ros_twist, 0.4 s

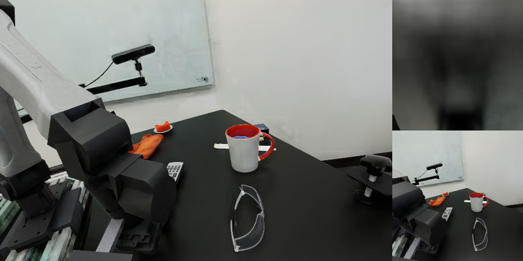R 257 -158 15, 10 19 -98, -86 51 1, 45. Camera 277 -488 335, 27 87 -41, 92 -36 -16

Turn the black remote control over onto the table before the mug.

twist: {linear: {x: 0.000, y: -0.001, z: -0.001}, angular: {x: 0.00, y: 0.00, z: 0.00}}
gripper: {position: 0.000}
